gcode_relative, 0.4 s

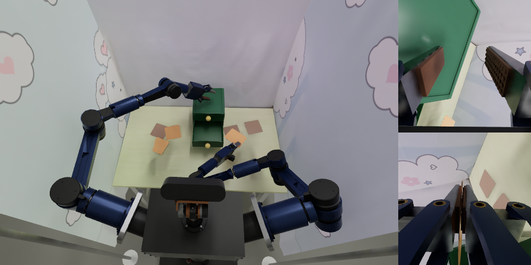R 407 -196 204, 69 -64 -33, -19 28 -94, 1. L 677 -47 287, 38 -66 -65, 32 -56 76, 45. Camera -187 -29 1282, 52 3 -85, 4 -100 -1

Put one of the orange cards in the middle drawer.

T1 G91 G1 X13.8 Y14.0 Z28.0 A-2.5 B-2.3 C4.4 S0.6
T2 G91 G1 X0.0 Y0.0 Z0.0 A0.0 B0.0 C0.0 S44.8
